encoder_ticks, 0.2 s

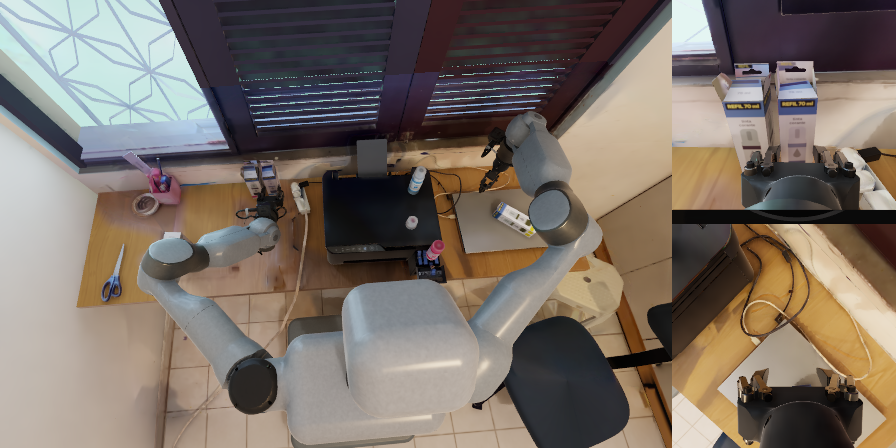R joints 61 51 -137 53 68 -30 -65, 573 -508 180, 1 -2 -100, 71 -70 2, 72. L joints 151 49 -76 -88 -112 -20 -36, 684 245 70, 88 0 -48, 0 -100 1, 49. Camera 4 51 1284, 39 -3 -92, -8 -100 0
2744,2625,487,2656,2827,1703,1312,72,3765,2605,1182,1048,778,1822,1638,49

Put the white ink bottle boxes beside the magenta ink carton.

2678,2636,448,2601,2782,1746,1280,71,3766,2605,1184,1049,776,1823,1639,45
